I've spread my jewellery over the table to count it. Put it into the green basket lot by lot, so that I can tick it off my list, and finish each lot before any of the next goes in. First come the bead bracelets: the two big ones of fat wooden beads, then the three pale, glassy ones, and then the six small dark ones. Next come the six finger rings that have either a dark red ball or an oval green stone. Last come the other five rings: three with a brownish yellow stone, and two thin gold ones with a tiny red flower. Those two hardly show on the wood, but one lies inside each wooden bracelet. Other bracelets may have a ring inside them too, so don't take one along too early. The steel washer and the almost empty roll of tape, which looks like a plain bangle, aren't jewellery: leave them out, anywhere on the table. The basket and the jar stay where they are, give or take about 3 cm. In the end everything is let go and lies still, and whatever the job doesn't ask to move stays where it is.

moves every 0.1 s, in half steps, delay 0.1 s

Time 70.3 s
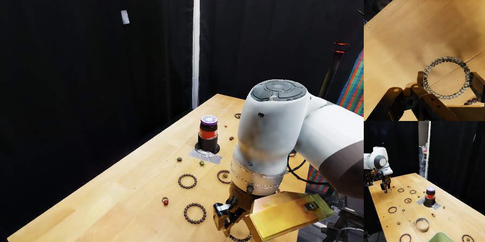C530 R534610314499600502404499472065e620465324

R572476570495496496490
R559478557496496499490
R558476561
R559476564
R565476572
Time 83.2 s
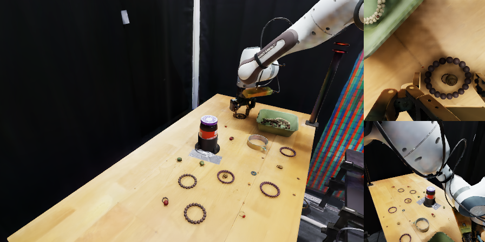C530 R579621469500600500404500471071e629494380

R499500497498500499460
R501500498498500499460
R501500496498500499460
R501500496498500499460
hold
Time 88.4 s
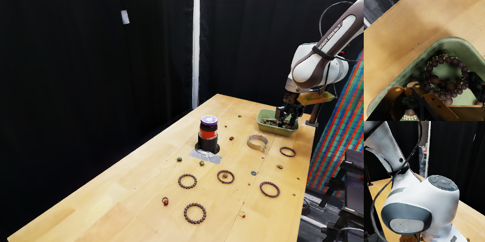C530 R617612427500600499404500471062e647460357

R497496501
R499496502
hold
hold
hold
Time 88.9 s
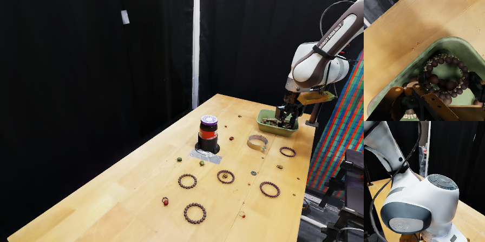C530 R617611428500600500404500471062e648460357

hold
R500500500500500500514
R500498500500500500509
R501484498500500500509
R501470496
R500444481
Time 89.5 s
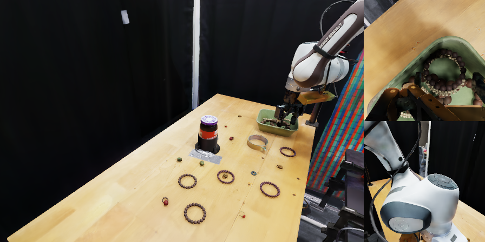C530 R617609428499600501404499471071e649458354

R499424464
R490434434
R480452412
R475474397
R472502392497502495500
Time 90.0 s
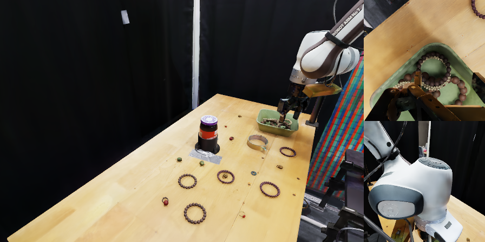C530 R614601419498600500405498470071e652454347

R472520398
R472532407
R478526438
R477532442
R474538443
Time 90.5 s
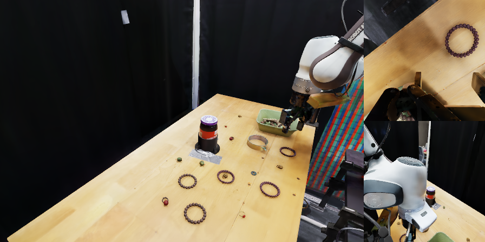C530 R610605403499600498405498470071e652452342

R472540445
R472548449
R476552458
R480550470
R485540482
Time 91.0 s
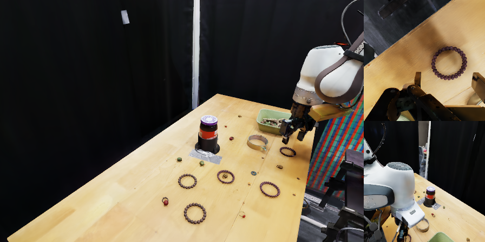C530 R607611393499600499405499470071e649453342

R486538491
R486534498
R488534498
R486534498
R485528499
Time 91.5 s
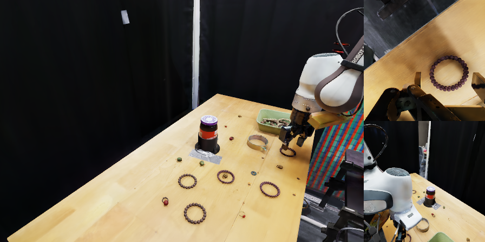C530 R607616392499600500405499470071e646455345

R485528501
R484528503
R484530503
R484526503
R484522505
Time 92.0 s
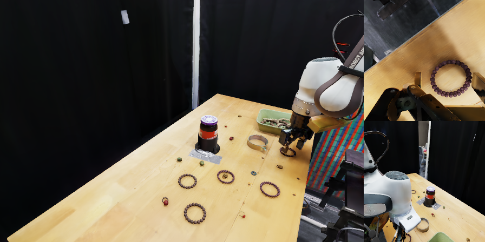C530 R607619391500600500405499470071e644456347

R482518505
R481514506
R482512505
R484512505
R486512504
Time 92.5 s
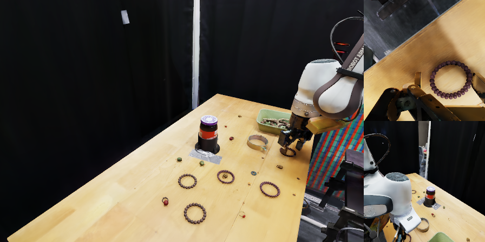C530 R606620392499600500404499470071e643457348

R491510503
R493506502
R497502501
hold
R504496501
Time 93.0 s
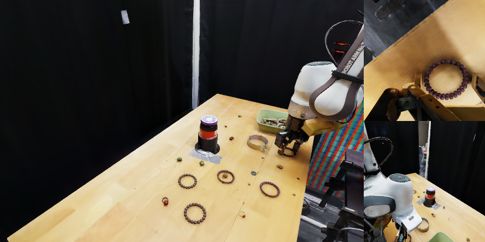C530 R604621392500600500404500472071e641458349

R504496501
R504496499
R504496499
R504496499
R504496499
R504496499
R503496499
R503496499
R503496499
R503496497
R503498497
hold
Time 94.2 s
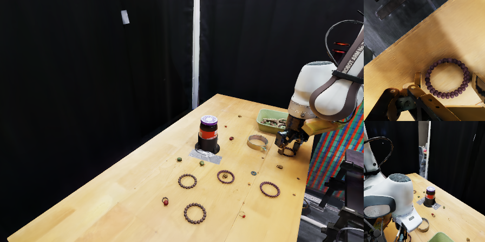C530 R605621392500600500404500471071e641458349

hold
hold
hold
hold
R499500502500500500460
R499500502500500500460
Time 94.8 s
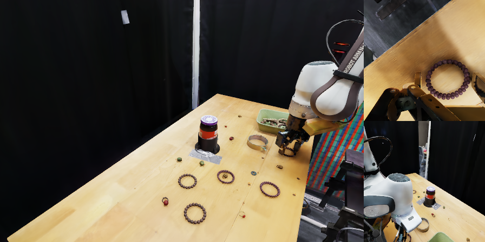C530 R605621392500600500404500471068e642458349

R499500502500500500460
R500500500500500500460
R500502500498500499460
R500502500498500499460
hold
